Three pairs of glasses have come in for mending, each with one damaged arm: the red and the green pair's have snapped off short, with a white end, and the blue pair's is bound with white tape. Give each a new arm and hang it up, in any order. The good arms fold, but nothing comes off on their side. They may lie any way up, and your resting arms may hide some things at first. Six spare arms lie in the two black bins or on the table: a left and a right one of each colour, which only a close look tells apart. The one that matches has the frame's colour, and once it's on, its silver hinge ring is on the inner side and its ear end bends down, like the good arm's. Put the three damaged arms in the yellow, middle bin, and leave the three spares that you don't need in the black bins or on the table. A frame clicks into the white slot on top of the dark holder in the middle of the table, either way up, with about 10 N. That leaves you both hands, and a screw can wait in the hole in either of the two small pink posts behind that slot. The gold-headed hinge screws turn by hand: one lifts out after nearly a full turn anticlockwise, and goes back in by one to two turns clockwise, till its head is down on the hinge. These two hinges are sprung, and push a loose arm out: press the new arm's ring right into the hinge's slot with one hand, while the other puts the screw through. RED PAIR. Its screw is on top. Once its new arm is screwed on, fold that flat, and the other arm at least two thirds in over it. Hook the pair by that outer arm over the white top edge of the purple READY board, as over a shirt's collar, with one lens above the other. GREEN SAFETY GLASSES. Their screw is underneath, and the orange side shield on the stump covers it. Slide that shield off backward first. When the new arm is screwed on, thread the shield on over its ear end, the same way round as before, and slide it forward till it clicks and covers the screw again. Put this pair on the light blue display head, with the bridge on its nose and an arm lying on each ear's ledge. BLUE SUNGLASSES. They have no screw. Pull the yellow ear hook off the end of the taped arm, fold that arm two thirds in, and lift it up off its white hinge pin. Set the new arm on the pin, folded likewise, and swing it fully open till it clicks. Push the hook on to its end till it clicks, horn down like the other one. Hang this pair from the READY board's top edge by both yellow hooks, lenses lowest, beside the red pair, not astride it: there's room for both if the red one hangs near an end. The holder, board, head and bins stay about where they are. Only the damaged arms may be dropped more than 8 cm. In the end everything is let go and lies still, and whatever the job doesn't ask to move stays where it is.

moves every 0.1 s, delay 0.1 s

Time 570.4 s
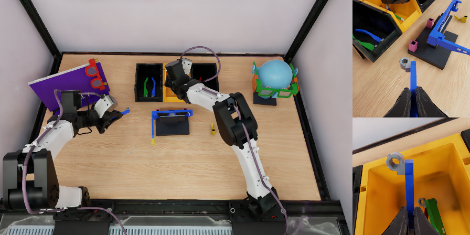C560 R502725433489561578595530490007 L452707374573553544554496416006

hold
hold
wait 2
R500498500500500501519 L518491500
R500498500500500500519 L536482499501500499495
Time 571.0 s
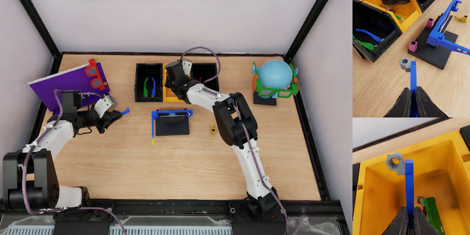C560 R502725432489562578595529490007 L452707374573553544554496416006

R500499500500500500517 L552478500
L557477502
R499482499 L555484507500495499495
R500465499 L554487511500493499495
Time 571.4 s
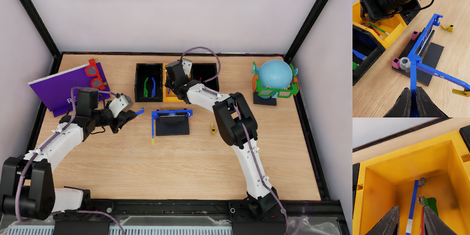C560 R502725432489562578595529490025 L468702371575553540548497413006

R500448499 L556491513501492498495
R499430501 L556496514501491498495
R499416501504499503500 L555502514501491498495
R500415498504499503500 L555503515501491498495
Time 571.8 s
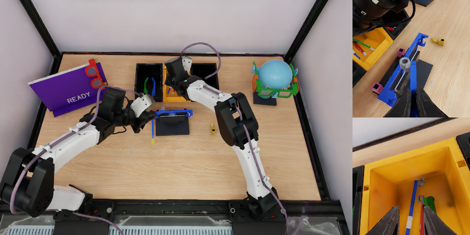C560 R502719432490564576596527489025 L487701370575553540548498412006

R514437480504491504500 L555507516502491498495
R526459463503483506500 L556511516503492498495
R538479447503475507500 L543514515503492497495
R536479448507471511500 L529514515503493497495
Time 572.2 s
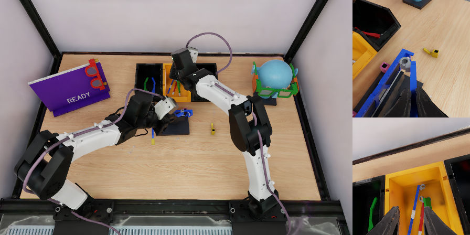C560 R509706425484564576596529495025 L505706370574554540549497413006

R527474452512467514500 L514511515504493497495
R519472452514465515500 L508508513504494497495
R514476448514462515500 L504505511503495497495
R512480445514461515500 L503504507502497498495
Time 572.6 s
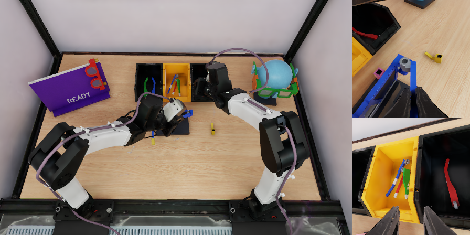C560 R526706408463560571591537516025 L510710372573553544552498415006

R509491439514458515500 L502505503
R506500434514456515500 L501507502
R504506429514455516506 L501508502
R504507426514454516506 L501508502
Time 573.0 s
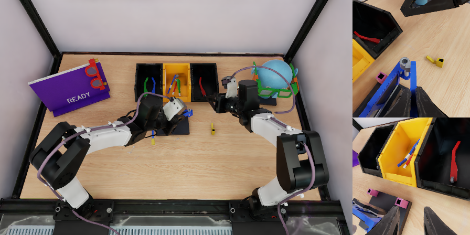C560 R536709391437550559578546543026 L510709373574551545553499415006

R497497446513463514500 L500508501
R490487465512473511500 L499506500
R484484479509482508500 L499504499
R485489484505487506500 L499504498
